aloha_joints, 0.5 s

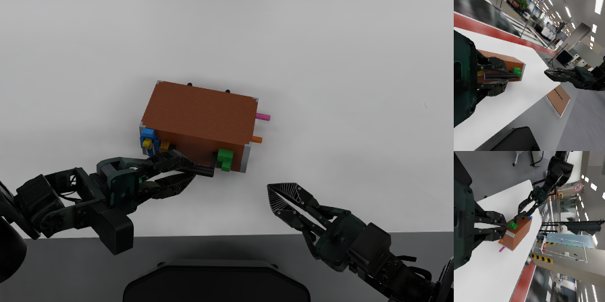R joints -25 -83 66 -138 -53 1 -12, 354 -91 179, 58 69 -43, 77 -64 0, 0. L joints -31 66 -59 -119 2 0 -26, 392 56 133, 29 -78 -55, -80 11 -59, 18. Camera 303 -1 843, 17 -1 -98, 2 -100 2
[-0.537, 1.144, -1.026, -2.073, 0.036, -0.008, -0.458, 0.19, -0.441, -1.447, 1.159, -2.411, -0.931, 0.013, -0.202, 0.00]

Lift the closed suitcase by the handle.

[-0.812, 0.951, -0.955, -1.939, 0.357, 0.304, -0.911, 0.00, -0.441, -1.447, 1.159, -2.411, -0.931, 0.013, -0.202, 0.00]
